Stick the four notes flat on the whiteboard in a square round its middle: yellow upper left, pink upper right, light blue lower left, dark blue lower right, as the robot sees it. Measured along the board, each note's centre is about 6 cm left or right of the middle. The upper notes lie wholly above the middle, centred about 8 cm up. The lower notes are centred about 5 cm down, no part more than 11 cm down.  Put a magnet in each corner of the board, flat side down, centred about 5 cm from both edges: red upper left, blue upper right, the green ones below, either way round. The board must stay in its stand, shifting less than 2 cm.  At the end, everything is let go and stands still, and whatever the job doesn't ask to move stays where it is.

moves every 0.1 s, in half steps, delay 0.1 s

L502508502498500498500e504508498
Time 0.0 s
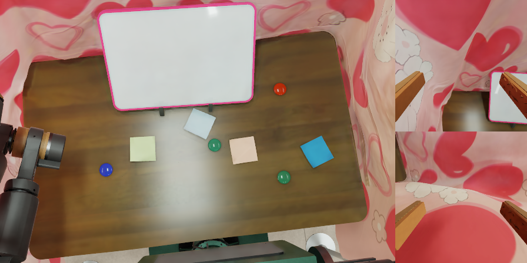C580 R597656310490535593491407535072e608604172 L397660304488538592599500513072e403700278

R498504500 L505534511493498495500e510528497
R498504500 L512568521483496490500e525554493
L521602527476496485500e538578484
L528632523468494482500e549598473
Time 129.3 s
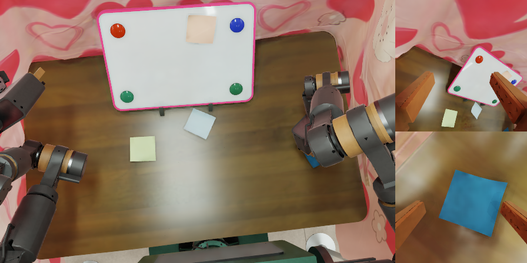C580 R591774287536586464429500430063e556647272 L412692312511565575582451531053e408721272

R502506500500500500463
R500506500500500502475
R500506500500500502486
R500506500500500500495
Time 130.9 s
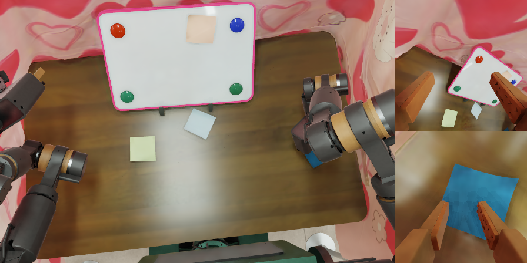C580 R591779287535586464429499430026e556650274 L412692312511565575582451531053e408721272

R500506500
hold
R500502500
R500504502
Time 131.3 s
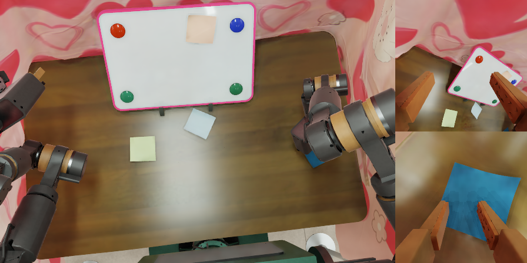C580 R591779287535586464429499430026e556650275 L412692312511565575582451531053e408721272

hold
R500502500
R500504500
hold
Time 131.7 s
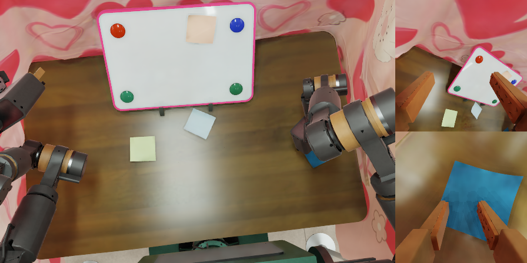C580 R591780287535586464429499430026e556651275 L412692312511565575582451531053e408721272

hold
R500502500
R500504500
hold
hold
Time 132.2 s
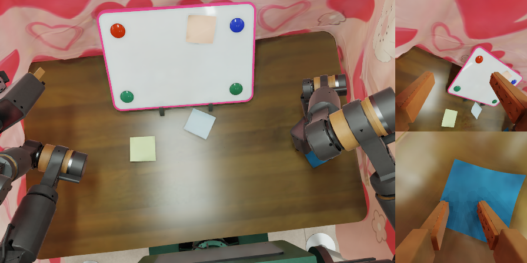C580 R591781287535586464429499430026e556651275 L412692312511565575582451531053e408721272

R500502500
R500504500
hold
R500504500
hold
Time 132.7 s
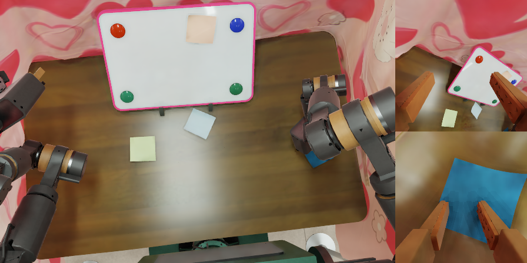C580 R591781287535586464429500430026e556652275 L412692312511565575582451531053e408721272

R500500500
hold
R500498500
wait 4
R500498500
R498498498
hold
R503504494
R503506492
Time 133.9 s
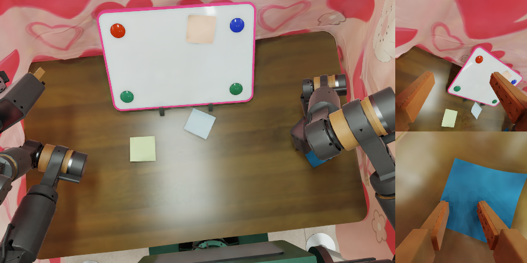C580 R591781287535586464429500430026e556651275 L412692312511565575582451531053e408721272

R501502488500502500500
R500498486
R500498482500504500500
R500500482
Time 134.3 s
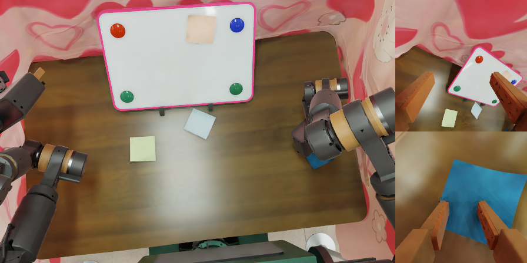C580 R592781285535587464427500431026e556651275 L412692312511565575582451531053e408721272

R499500488
R499498488500502500500
R498498482500504500500
R496498479
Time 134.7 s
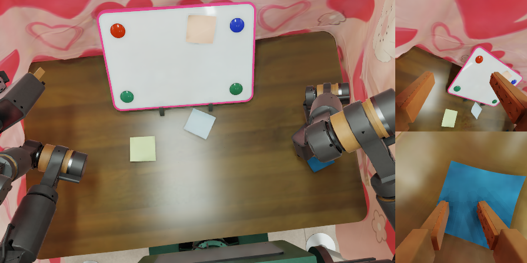C580 R592781282534587463426500433026e556650274 L412692312511565575582451531053e408721272

R498498482500504500500
R498498482
R498500482500504500500
R498500482
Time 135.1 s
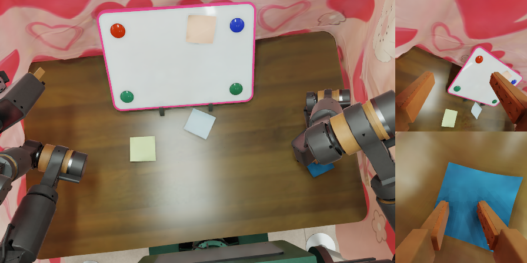C580 R591781277533587462425500434026e555649273 L412692312511565575582451531053e408721272

R500500480498502500500
R498500482498504500500
R498500482
R499500488
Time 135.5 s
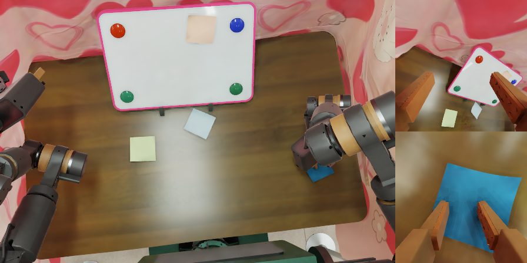C580 R591781274532586461423500436026e555648273 L412692312511565575582451531053e408721272

R497500488500502500500
R496500483500504500500
R496498481
R496498481500504500500
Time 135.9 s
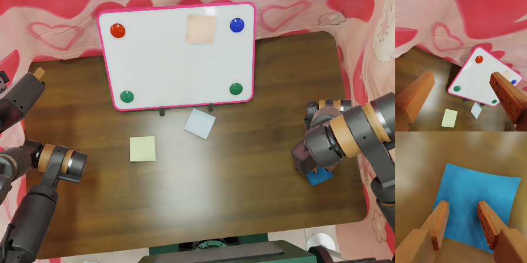C580 R590781270531586461422500437026e555647272 L412692312511565575582451531053e408721272

R494500481
R496502481500504500500
R496502481
R496500481500502500500
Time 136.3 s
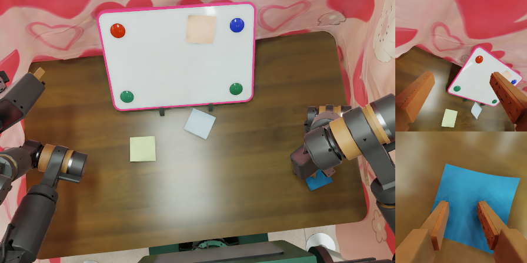C580 R589781267530587460421500439026e554646271 L412692312511565575582451531053e408721272

R500500500
R500500500
R498500496
hold
